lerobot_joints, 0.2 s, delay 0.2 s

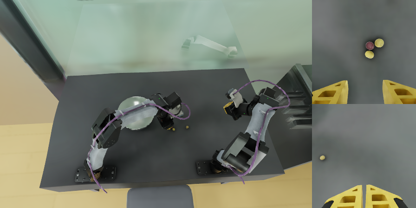R joints -39 73 63 -70 -43 -75, 248 -367 194, 53 45 -72, 65 -76 0, 0. L joints -58 118 98 -57 3 11, 233 -71 86, 8 -21 -97, -93 -36 0, 33. Camera -183 10 986, 51 -3 -86, -6 -100 0
{"right_j1.pos": -39.0, "right_j2.pos": 73.1, "right_j3.pos": 63.3, "right_j4.pos": -70.2, "right_j5.pos": -42.8, "right_j6.pos": -75.2, "right_grip.pos": 0, "left_j1.pos": -57.6, "left_j2.pos": 118.2, "left_j3.pos": 97.8, "left_j4.pos": -56.9, "left_j5.pos": 2.6, "left_j6.pos": 10.8, "left_grip.pos": 36}

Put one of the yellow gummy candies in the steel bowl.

{"right_j1.pos": -39.0, "right_j2.pos": 73.1, "right_j3.pos": 63.3, "right_j4.pos": -70.2, "right_j5.pos": -42.8, "right_j6.pos": -75.2, "right_grip.pos": 0, "left_j1.pos": -59.2, "left_j2.pos": 120.7, "left_j3.pos": 94.8, "left_j4.pos": -50.4, "left_j5.pos": 2.3, "left_j6.pos": 10.3, "left_grip.pos": 36}
